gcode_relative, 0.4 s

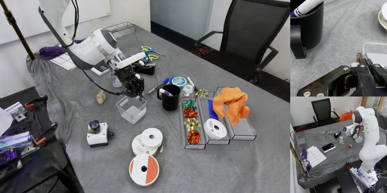R 555 -238 75, 12 -75 -66, -96 -24 10, 3. Camera 267 -716 612, 39 62 -68, 82 -58 -5

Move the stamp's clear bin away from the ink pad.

G91 G1 X0.4 Y-0.1 Z0.0 A0.3 B0.1 C0.1 S0.5
